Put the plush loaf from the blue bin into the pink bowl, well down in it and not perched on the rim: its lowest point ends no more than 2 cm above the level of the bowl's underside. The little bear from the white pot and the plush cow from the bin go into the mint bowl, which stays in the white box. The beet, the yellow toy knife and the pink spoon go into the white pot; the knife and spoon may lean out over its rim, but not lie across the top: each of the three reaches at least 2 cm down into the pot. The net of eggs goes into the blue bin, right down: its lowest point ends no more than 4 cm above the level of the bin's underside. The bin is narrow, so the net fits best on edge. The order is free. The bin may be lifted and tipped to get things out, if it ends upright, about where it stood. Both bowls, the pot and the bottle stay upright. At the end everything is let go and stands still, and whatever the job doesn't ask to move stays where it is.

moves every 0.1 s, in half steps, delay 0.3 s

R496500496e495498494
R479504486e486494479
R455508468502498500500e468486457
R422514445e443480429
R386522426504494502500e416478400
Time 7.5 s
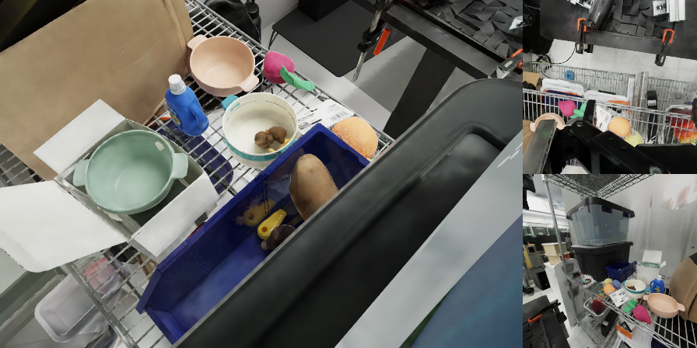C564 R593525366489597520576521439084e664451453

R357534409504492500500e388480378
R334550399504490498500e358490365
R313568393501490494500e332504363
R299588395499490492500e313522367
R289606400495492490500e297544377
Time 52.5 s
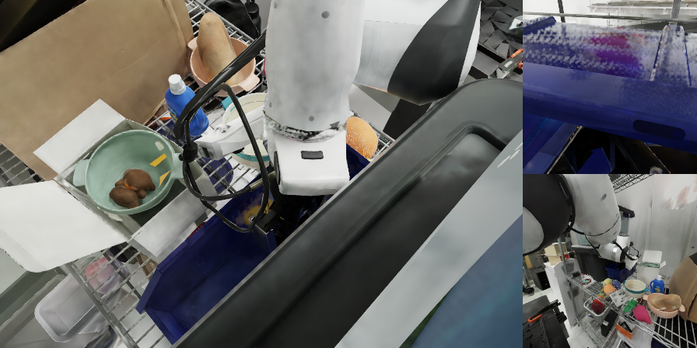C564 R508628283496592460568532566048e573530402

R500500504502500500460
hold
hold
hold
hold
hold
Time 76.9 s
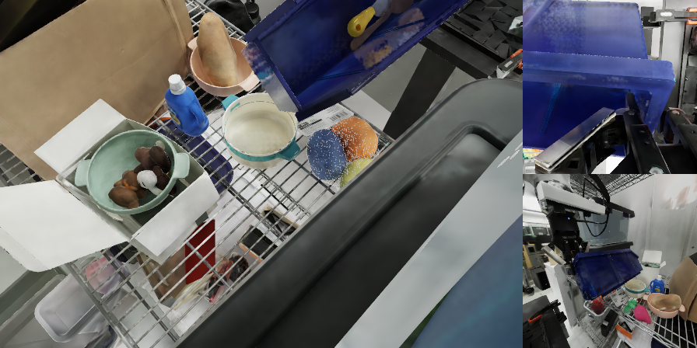C564 R565576376488599512571500570015e643448439

R433476516556504517490
R433480510558504515490
R434480502558502515490
R433478494557502513490
R434472482557500509490
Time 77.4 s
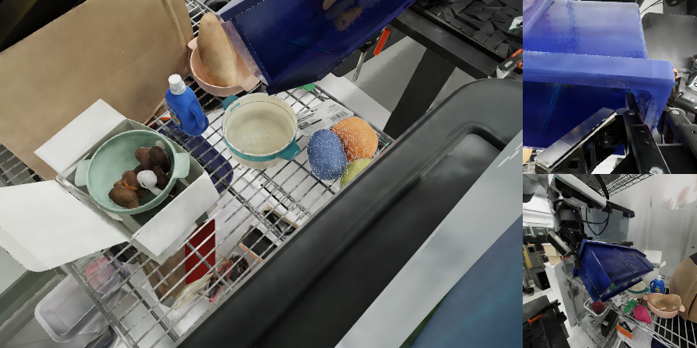C564 R557569382476587543571485569015e638449432

R433468472559498506490
R434468464559496506490
R438470458559492504490
R450478461553492507490
R461484466549490507490
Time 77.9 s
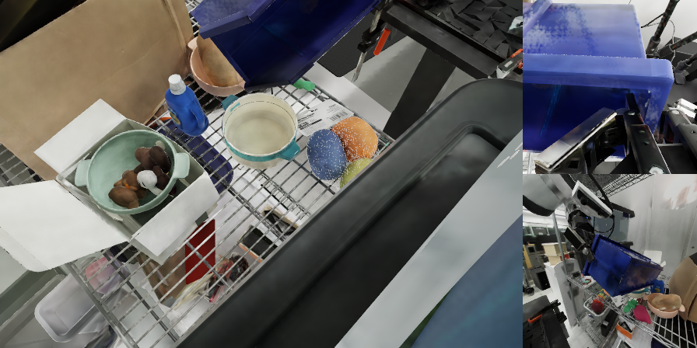C564 R547565382469567568569467564015e625454419

R473488474543490510490
R482488482539490512490
R491488487534490515490
R495490492532488517490
R500490496530488521490
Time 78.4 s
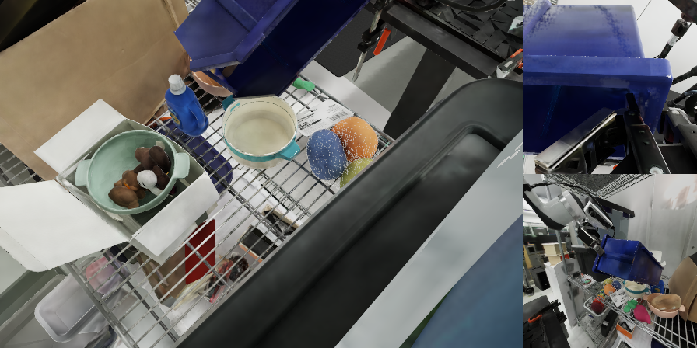C564 R541563376460545580566453559015e616462405

R502492498528488523490
R504494504529488525490
R505496506529488525490
R505496510529486525490
R505496510527486528490
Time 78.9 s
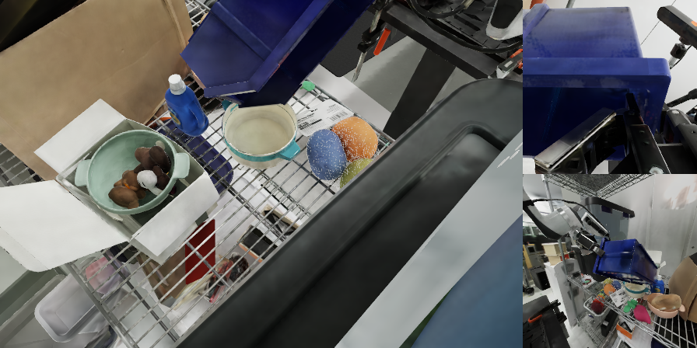C564 R541564373449529581563448558015e615467398

R505494510527486528490
R505492510527486528490
R501488510522490524490
R499484510516496519490
R495480513509500515490
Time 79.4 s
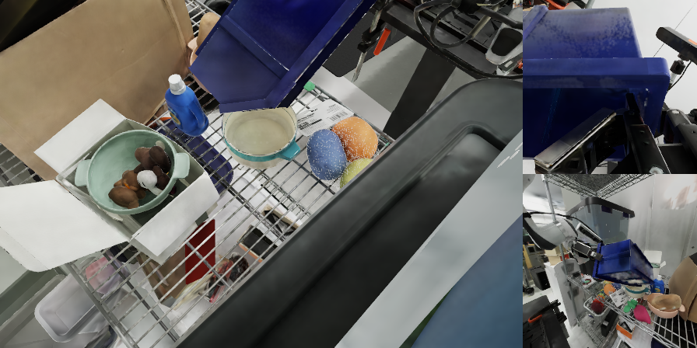C564 R543567372438513577561447558015e615470393

R493476513507502513490
R493476513507502513490
R495476513507502513490
R497484508505502512490
R500492504503502508490
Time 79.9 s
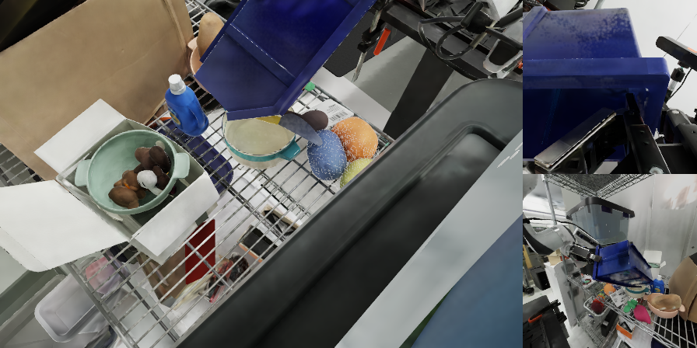C564 R543567372434506575561446558015e615472391

hold
hold
hold
hold
hold
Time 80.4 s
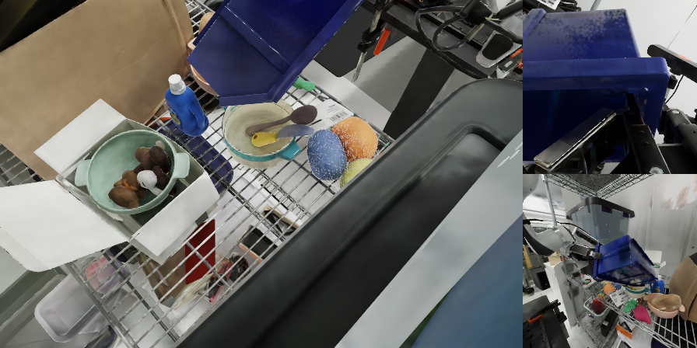C564 R543565373435501576564448556015e615473390

hold
R507470529490506497490
R516440559480510496490
R523432572465516491490
R530436578453518488490
R533456567442518485490
